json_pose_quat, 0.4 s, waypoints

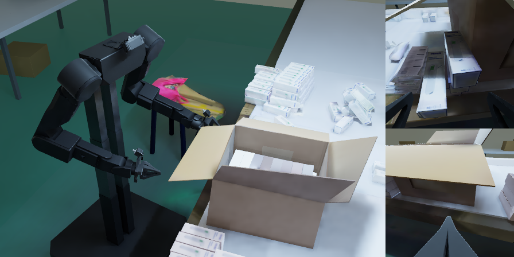R 349 -74 163, 90 42 -14, 42 -91 -1, 0. L 399 347 121, 94 10 -32, 10 -100 -1, 99. Base. Camera 1147 -1090 1266, -43 70 -56, 85 53 0
{"right": {"position": [0.349, -0.074, 0.163], "rotation": [0.145, -0.738, -0.163, -0.638], "gripper": 0.000}, "left": {"position": [0.399, 0.347, 0.121], "rotation": [0.034, -0.812, -0.036, -0.581], "gripper": 0.099}, "base": [0.000, 0.000, 0.000]}

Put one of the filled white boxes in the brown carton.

{"right": {"position": [0.350, -0.074, 0.163], "rotation": [0.139, -0.738, -0.161, -0.641]}, "left": {"position": [0.453, 0.339, 0.114], "rotation": [0.027, -0.811, -0.043, -0.582]}}
